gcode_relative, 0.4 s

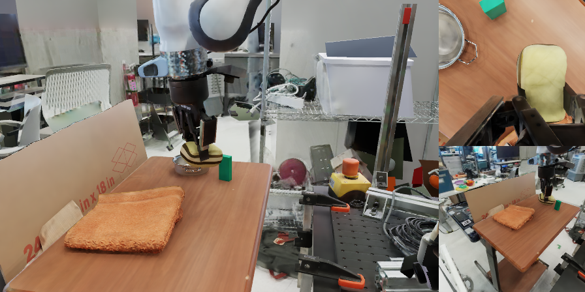R 579 -21 106, -9 -12 -99, -73 68 -2, 41. Camera 336 707 363, 25 -92 -30, -97 -26 0

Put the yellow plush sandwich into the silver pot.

G91 G1 X20.6 Y-40.2 Z-0.4 A2.0 B-2.1 C-0.1 S0.5
